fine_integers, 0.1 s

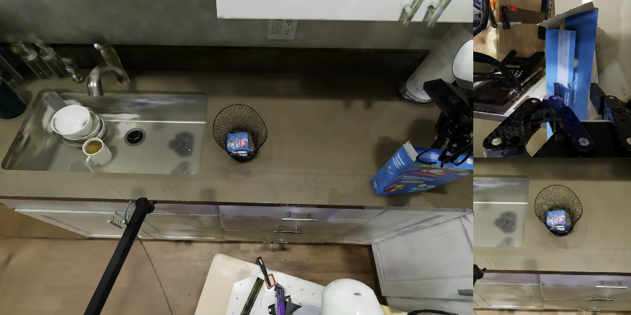R 515 -192 224, -32 -7 -95, 93 15 -32, 41. Camera 41 236 813, 45 14 -88, 29 -96 0
51522,-19197,22408,-18921,-22189,3879,4102

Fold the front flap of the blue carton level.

50724,-19113,22276,-19222,-22744,2717,4153
